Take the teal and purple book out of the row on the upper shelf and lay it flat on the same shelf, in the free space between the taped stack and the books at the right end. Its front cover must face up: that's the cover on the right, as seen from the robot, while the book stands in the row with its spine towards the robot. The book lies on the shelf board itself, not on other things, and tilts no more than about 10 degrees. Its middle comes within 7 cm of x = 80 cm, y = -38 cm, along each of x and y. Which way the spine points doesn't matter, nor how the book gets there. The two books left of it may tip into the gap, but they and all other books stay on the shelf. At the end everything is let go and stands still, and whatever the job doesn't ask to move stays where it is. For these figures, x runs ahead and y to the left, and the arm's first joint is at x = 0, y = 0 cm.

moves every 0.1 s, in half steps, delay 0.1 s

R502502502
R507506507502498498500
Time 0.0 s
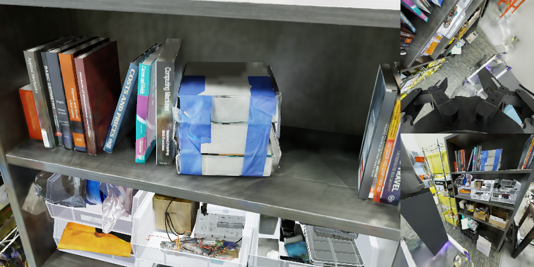C528 R440536358502600500542499409085

R515514515505498497500
R521522525507496495500
R528530532509496494500
R535536540512494492500
R540542543515492489500
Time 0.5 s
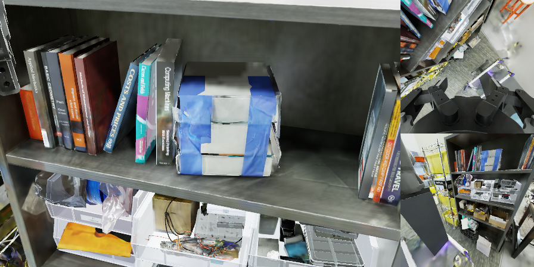C528 R445539364506600506544503410085

R544546546517490489500
R543550548517490487500
R545552550517490485500
R543554550518488483500
R541552547520486482500
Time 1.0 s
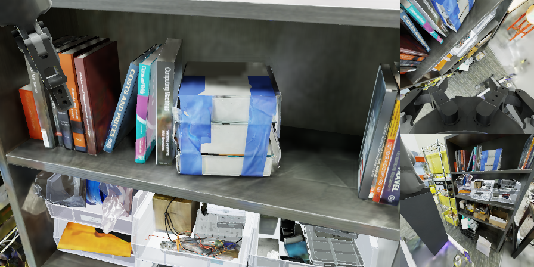C528 R455549375517596521552509415085

R540552543520486482500
R537550540521488480500
R532548535519488479500
R526544532519486477500
R521540527517486477500
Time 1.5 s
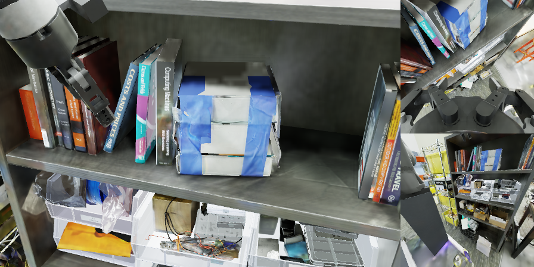C528 R464558385529587539562513423085

R514538521517486477500
R509532516517488477500
R504530511517488477500
R499524506515488477500
R494522501513488478500
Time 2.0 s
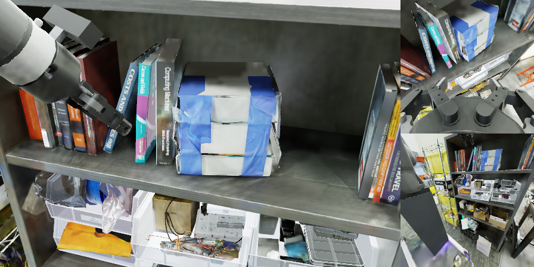C528 R467564390541573554572510432085

R490518498512490480500
R489516496510490482500
R487512493510492482500
R487510493508492483500
R487508493507494487500
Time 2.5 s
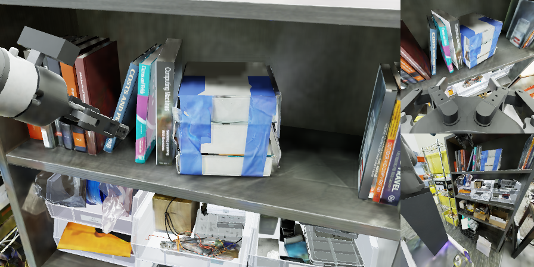C528 R465566390547560565579504439085

R489508494504496491500
R489508492504498493500
R493508494
R495508497
R498508498
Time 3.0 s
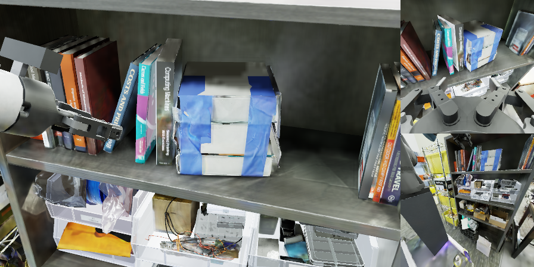C528 R463566389550554568581500441085

R498506498
R498506498
R498506498
R498504498
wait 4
R502500502
R508496512504498499500
R516490524509498498500
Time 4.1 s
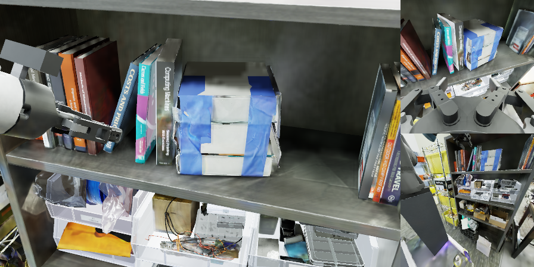C528 R463567389549554568581500441085

R523484535513498497500
R531482545517498495500
R535482556521496496500
R540484563524494495500
R542486566526492495500
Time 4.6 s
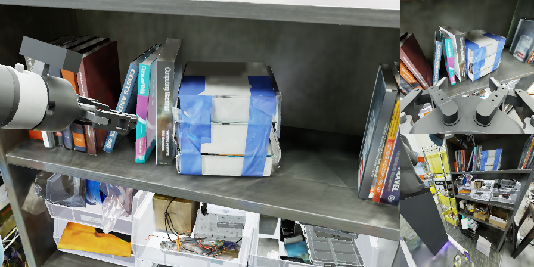C528 R469564398549544575582505443085

R541494568528492494500
R537500567528490494500
R534512564528490492500
R529522559528488492500
R522534553528486492500
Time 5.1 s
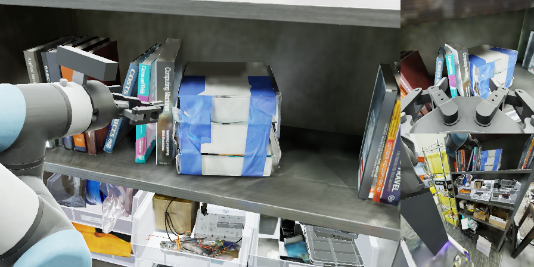C528 R477564413545524586587512451085

R513542546528484492500
R502552537526484491500
R492562529526486493500
R483570521522486492500
R477574514520484492500
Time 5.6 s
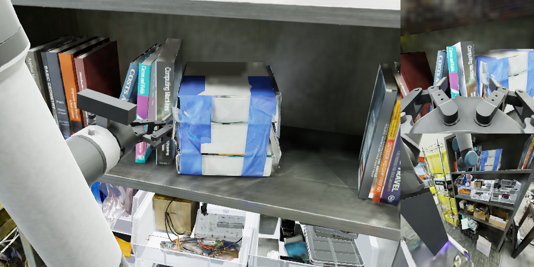C528 R478575422535502594592515465085

R470574506518484491500
R467572501518486493500
R466570495514488493500
R467564493511490494500
R471554492509492494500
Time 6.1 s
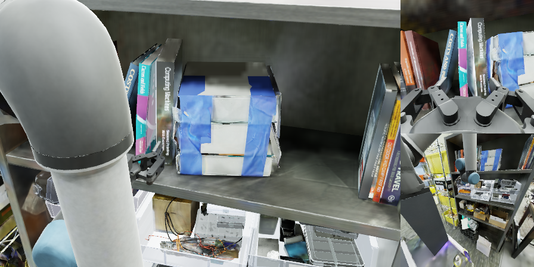C528 R470591422524488596597513478085

R476540495507494497500
R484524497503496496500
R492512498
R498504500
hold
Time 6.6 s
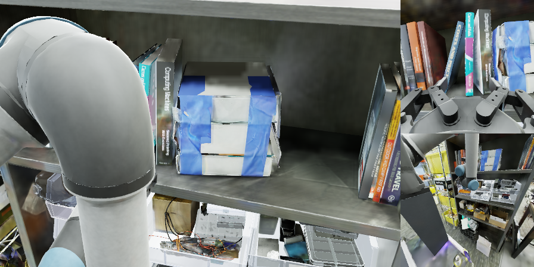C528 R466598421520484597598511481085

hold
hold
R503502513502500500460
R505502524500500500460
R505500534500500500460
R506500532500500500465
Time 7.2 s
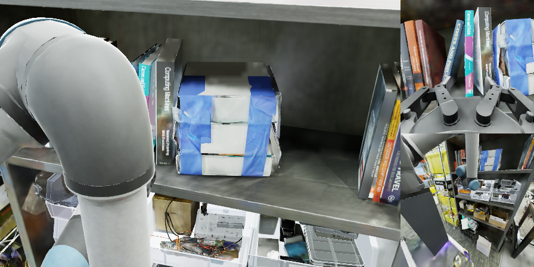C528 R467598424520483597598512482061

R503498523500500500480
R503500523500500500490
R503500527
R503498533
R504498529500502498500
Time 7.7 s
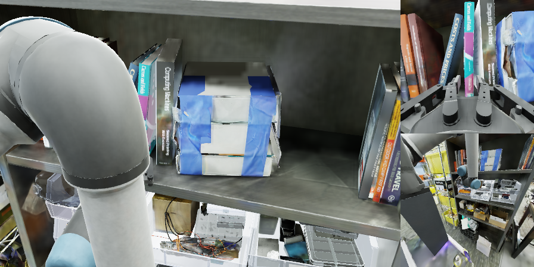C528 R468598430520483597598512481034

R503500523
R502500521
R502502521
R501502523
R501502516
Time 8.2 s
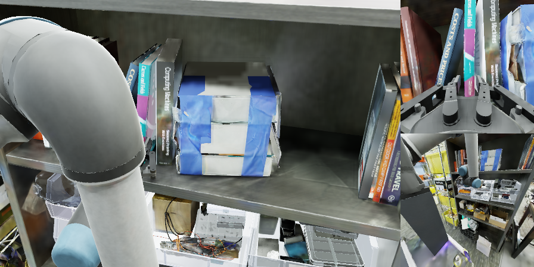C528 R469598435521483596598511481034

R499500514
R497500514
R499500516
R497502514
R500502512
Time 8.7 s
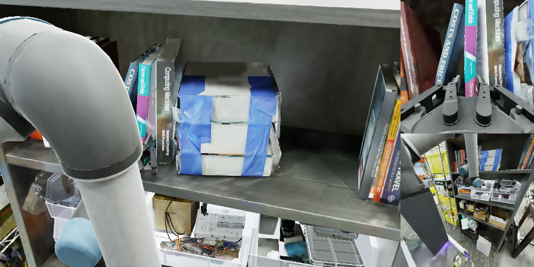C528 R469598438521483596598511481034

R498502512
R498500512
R498502512
R498502510
R498502510
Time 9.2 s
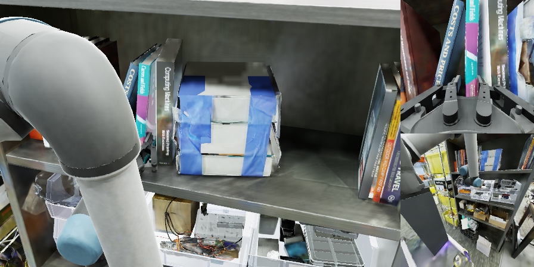C528 R469598440521483596597511481034

R498500508
R498500508
R496502507
R496500507
R496500507
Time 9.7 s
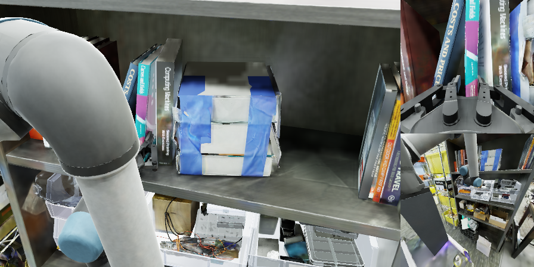C528 R469598442521483596597511481034

R498500508
R498500508
R498500508
R496502507
R496502507
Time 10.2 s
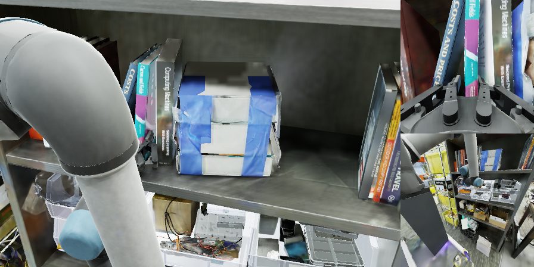C528 R469598443521483596597511481034

R497502505
R497500504500500500466
R497502504500500500466
R497502504500500500467
R498500502500500500478
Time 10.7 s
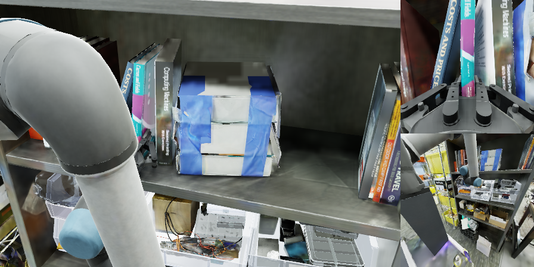C528 R469598444521483596597511480023

R500500500500500502478
R500500500500500502478
hold
hold
hold
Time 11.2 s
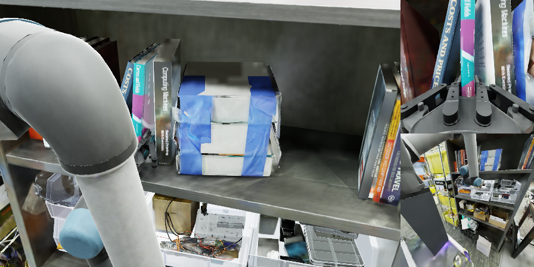C528 R469598444521483596597511480023

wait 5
R498498498
R497494495
R495494483
R495494474
R495494466
R495494466
R495492464
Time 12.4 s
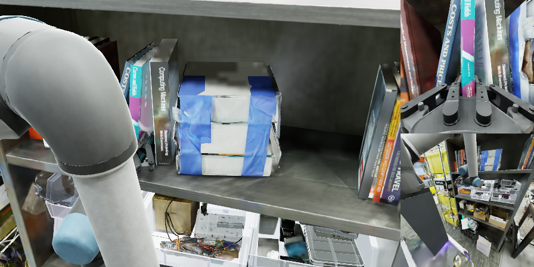C528 R467598439521484596597512481022

R497492465
R497492465
R497492473
R495492473
R496490471
